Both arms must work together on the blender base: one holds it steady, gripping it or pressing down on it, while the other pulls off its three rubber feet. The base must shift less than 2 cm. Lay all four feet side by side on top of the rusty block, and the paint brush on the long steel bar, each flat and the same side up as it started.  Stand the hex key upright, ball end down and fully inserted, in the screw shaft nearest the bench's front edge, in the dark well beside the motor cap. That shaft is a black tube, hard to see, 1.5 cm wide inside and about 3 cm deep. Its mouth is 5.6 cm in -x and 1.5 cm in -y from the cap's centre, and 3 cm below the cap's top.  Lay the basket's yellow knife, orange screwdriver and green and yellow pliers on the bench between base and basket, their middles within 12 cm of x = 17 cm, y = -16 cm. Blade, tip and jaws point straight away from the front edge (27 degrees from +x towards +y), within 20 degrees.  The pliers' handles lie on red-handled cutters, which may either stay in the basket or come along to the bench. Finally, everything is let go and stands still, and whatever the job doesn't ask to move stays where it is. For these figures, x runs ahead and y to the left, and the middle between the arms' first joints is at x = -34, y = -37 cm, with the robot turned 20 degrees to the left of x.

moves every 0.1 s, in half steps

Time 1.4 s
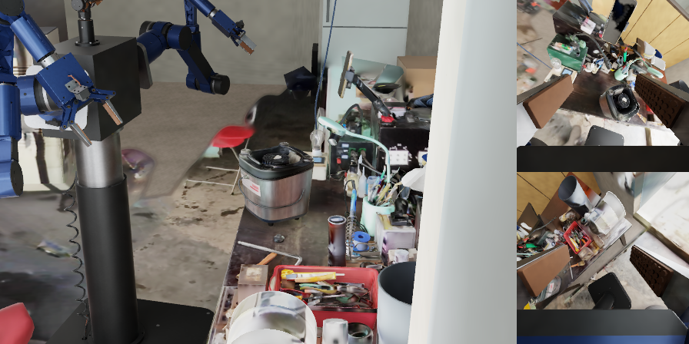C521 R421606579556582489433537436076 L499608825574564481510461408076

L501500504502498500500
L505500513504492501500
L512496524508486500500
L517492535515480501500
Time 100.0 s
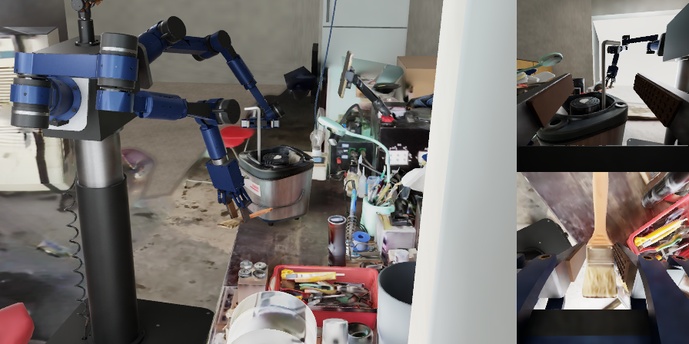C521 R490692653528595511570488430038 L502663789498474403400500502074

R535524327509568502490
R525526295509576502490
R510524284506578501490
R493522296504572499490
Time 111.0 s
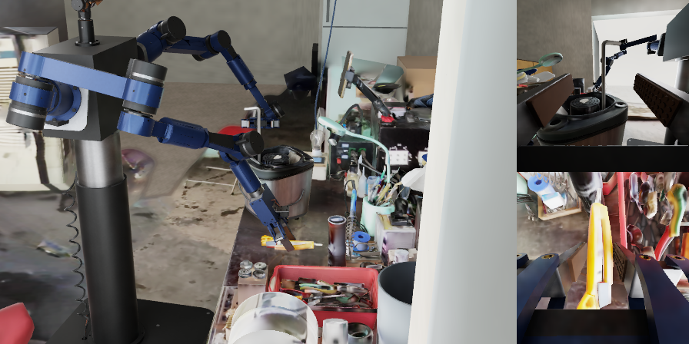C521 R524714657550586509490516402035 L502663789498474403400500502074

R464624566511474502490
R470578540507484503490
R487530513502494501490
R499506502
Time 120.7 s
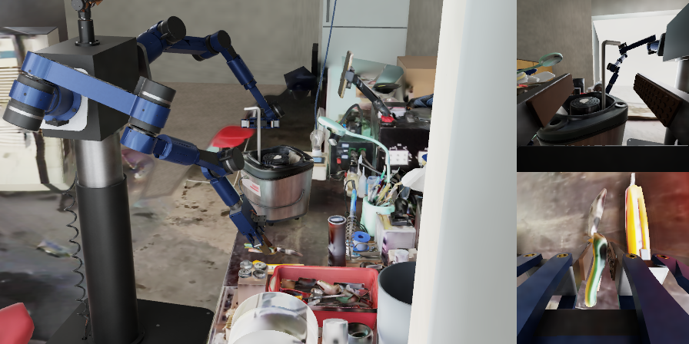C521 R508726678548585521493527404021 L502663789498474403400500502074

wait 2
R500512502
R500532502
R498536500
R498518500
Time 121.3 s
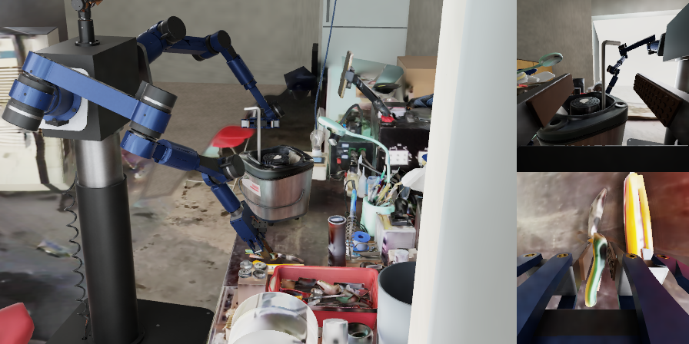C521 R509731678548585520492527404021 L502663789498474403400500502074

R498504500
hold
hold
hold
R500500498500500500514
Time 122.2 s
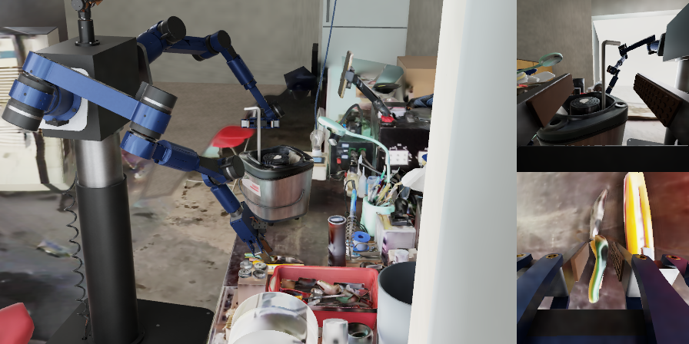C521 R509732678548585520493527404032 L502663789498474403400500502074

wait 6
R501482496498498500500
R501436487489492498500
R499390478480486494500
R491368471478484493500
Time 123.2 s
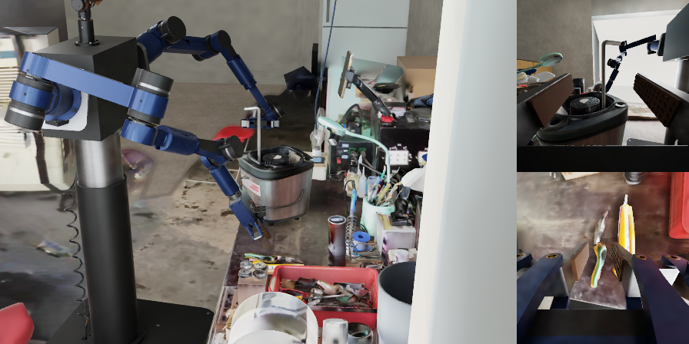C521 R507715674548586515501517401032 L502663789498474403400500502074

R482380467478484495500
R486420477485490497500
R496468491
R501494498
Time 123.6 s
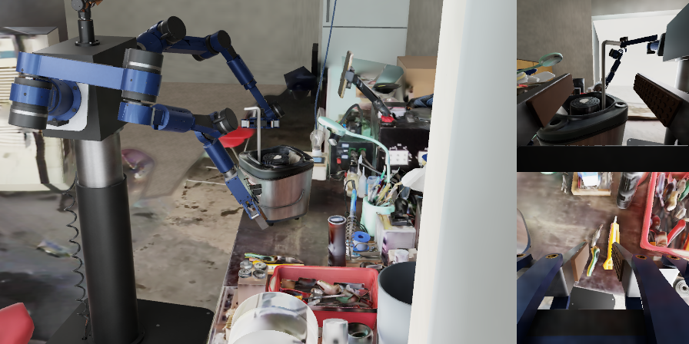C521 R505701671549586510507508401032 L502663789498474403400500502074

hold
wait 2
R535516438498508500500
R594556289494528501500
R610584157488544501500
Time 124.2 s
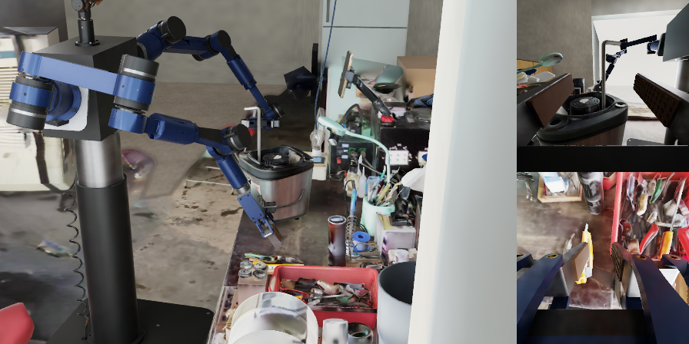C521 R518709641550587501495505400032 L502663789498474403400500502074

R554552278490528500500
R517528362492516502500
R510516422496508501500
R503506469
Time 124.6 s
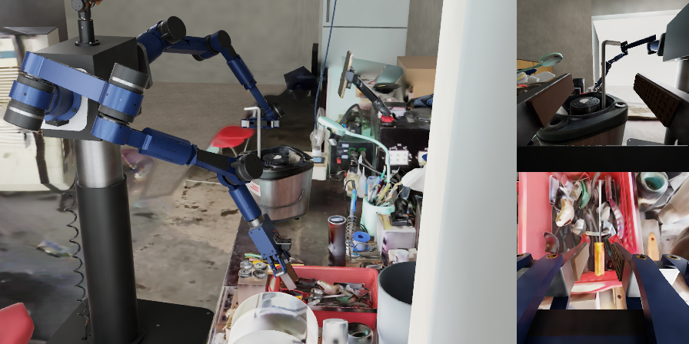C521 R523715612549587491482499402032 L502663789498474403400500502074

hold
hold
hold
R502524500
R502568501500498500500
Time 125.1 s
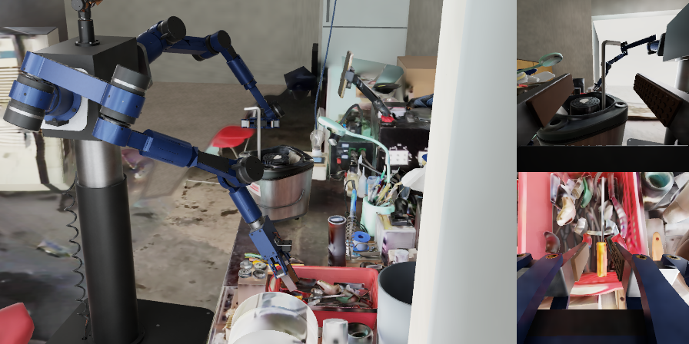C521 R524719612549587491483500401032 L502663789498474403400500502074

R497578503
R495540503
R497508503
hold
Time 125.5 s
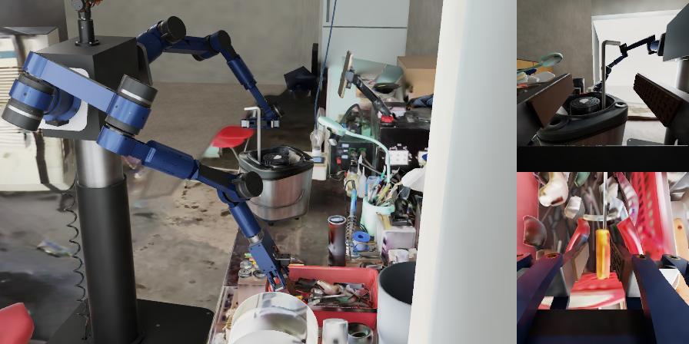C521 R523727613548587492484500401032 L502663789498474403400500502074

hold
hold
R500500500500498500469
R500500498500498500469
R500500500500500500481
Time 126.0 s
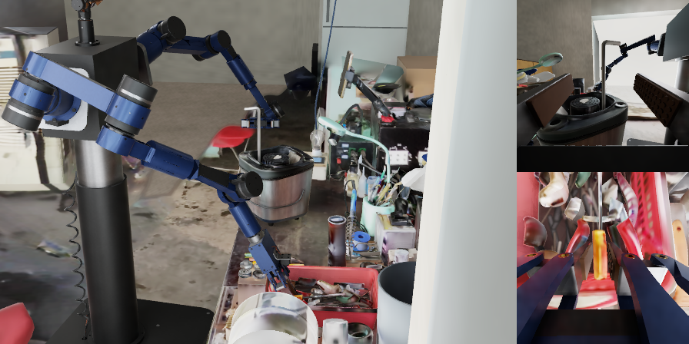C521 R523727613549587492484500401020 L502663789498474403400500502074

R500500500500500500482
R500500500500500500482
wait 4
R502470500
R502416500
R501408498
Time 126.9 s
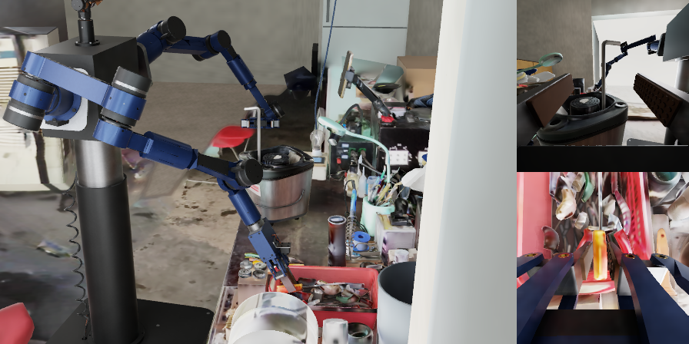C521 R523716613549587492484500401020 L502663789498474403400500502074

R503452497
R502490500
hold
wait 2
R505482532500494498490
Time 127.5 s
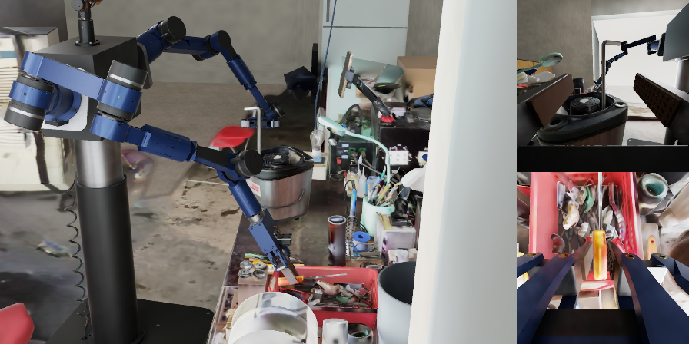C521 R524712614549587492484500401020 L502663789498474403400500502074

R516436609496482493490
R518386687491470488490
R506362714488464484490
R493370689488466482490
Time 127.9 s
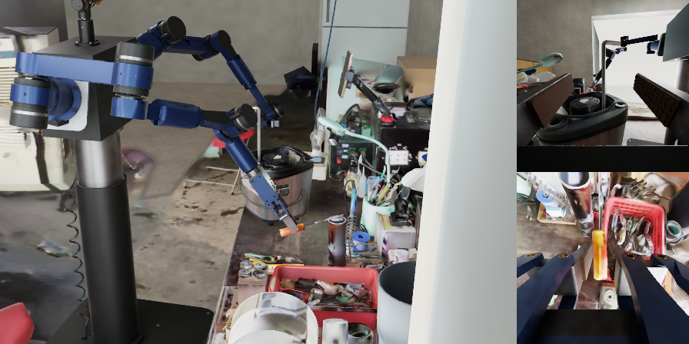C521 R525689650558582497506493400020 L502663789498474403400500502074

R487414620490478486490
R493466547497490495490
R500494508
hold
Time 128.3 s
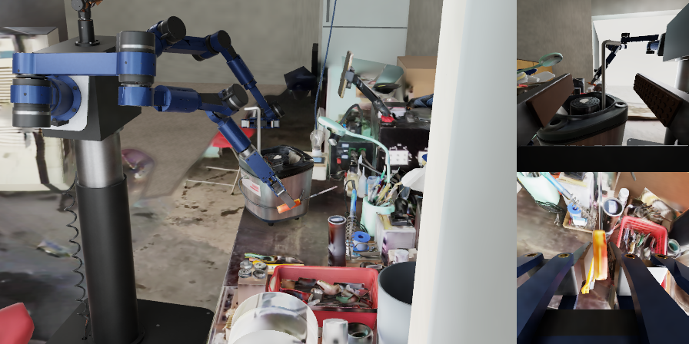C521 R524681661561579499513489401020 L502663789498474403400500502074

hold
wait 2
R493524512505502505490
R476586545516504517490
R451648581530508530490
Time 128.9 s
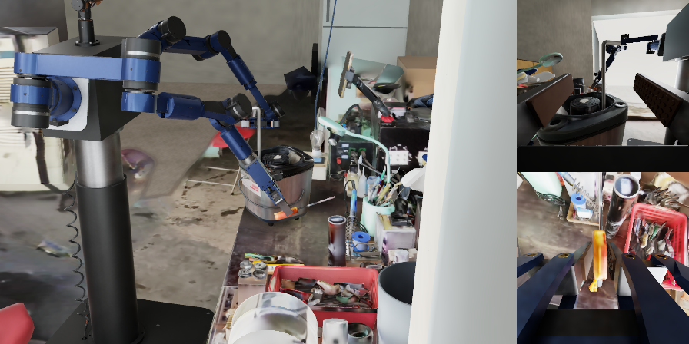C521 R521694668554584506511500401020 L502663789498474403400500502074

R430678603540514538490
R423672607540516538490
R431640590534516529490
R454586556521512518490
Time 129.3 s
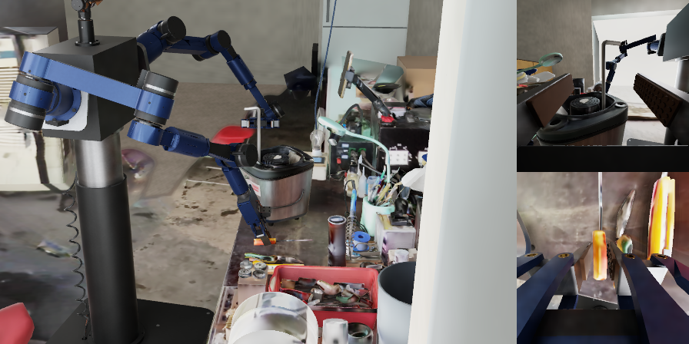C521 R507726688535590525496527404020 L502663789498474403400500502074

R480534519506504509490
R497506503
hold
hold
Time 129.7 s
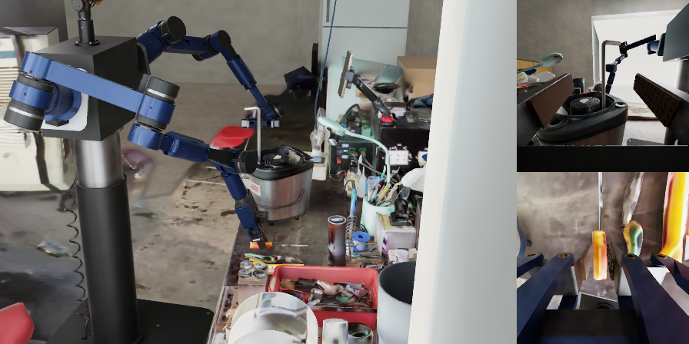C521 R505728690533591526495529404020 L502663789498474403400500502074

hold
R500512500
R500532500
R498536500
R496518501
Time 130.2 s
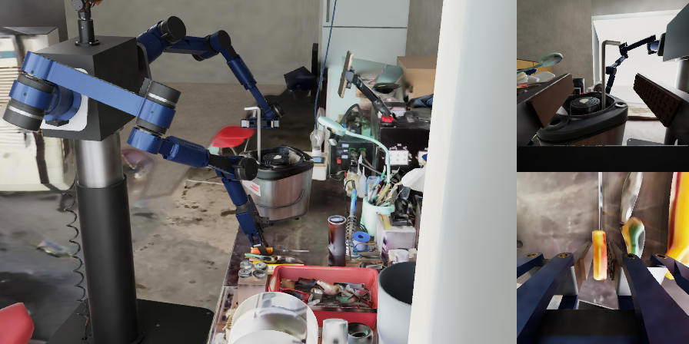C521 R505733689533591526494529404020 L502663789498474403400500502074

R498504500
hold
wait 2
R500500500500500500514
R500500500500500500512
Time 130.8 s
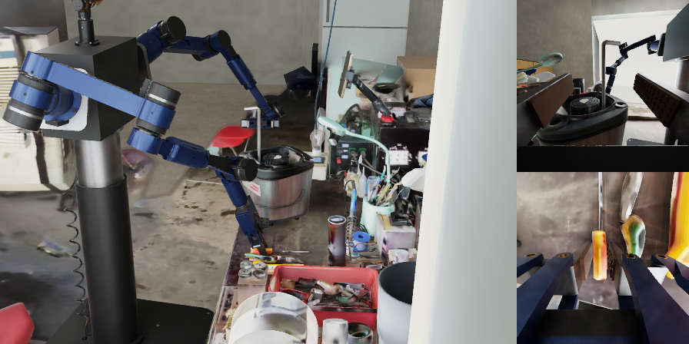C521 R505733689533591526494529404024 L502663789498474403400500502074

R500500500500500500510
hold
hold
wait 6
R500488498
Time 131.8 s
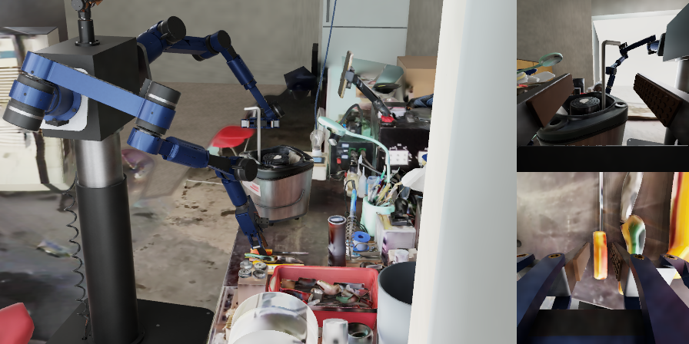C521 R505733690533591526495529404029 L502663789498474403400500502074

R494454493
R484418485
R478404478
R478412478
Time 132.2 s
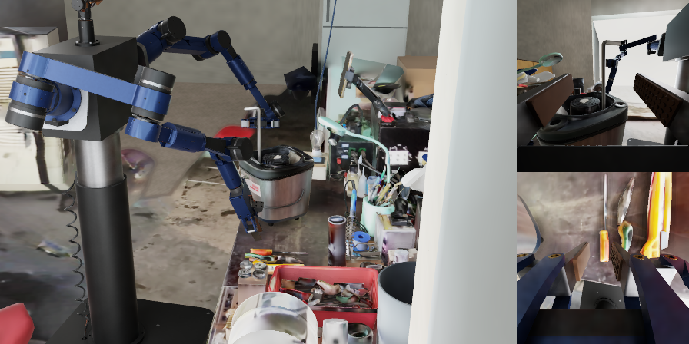C521 R501717687533591526495529404029 L502663789498474403400500502074

R486440483
R496476493
R500496498
hold
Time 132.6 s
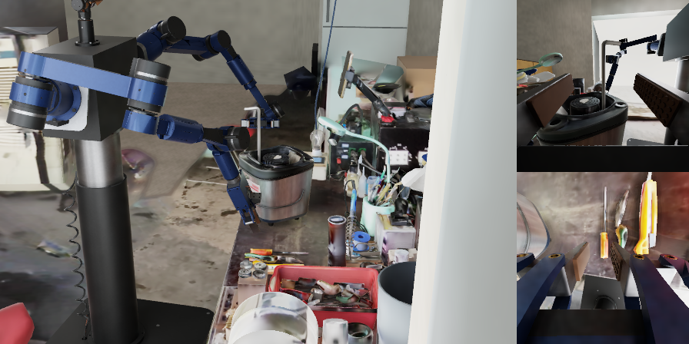C521 R500711685534591526495529404029 L502663789498474403400500502074

hold
hold
hold
hold
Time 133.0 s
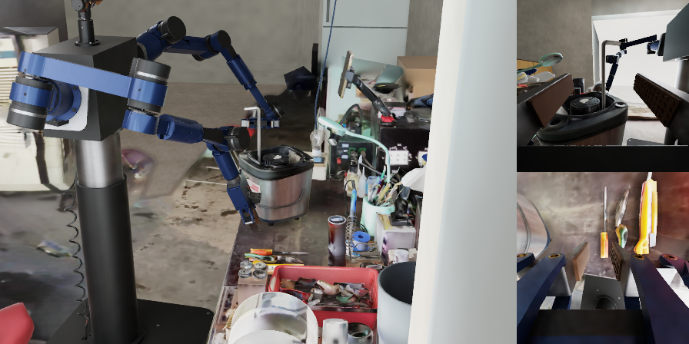C521 R500711685533591526495529404029 L502663789498474403400500502074

hold
hold
hold
hold
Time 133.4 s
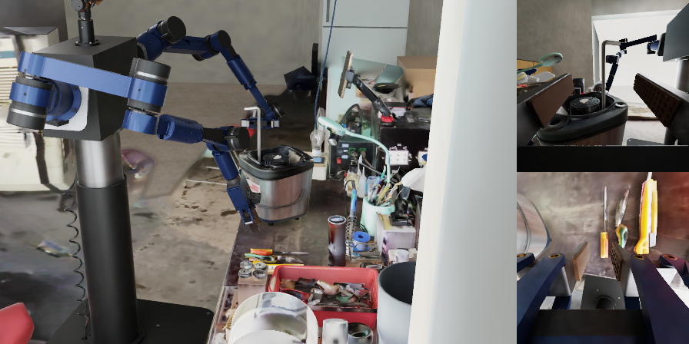C521 R500711685533591526495529404029 L502663789498474403400500502074

hold
hold
hold
hold
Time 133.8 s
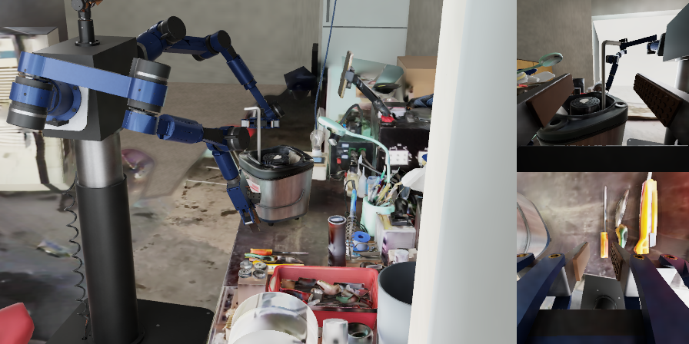C521 R500711685533591526495529404029 L502663789498474403400500502074

done
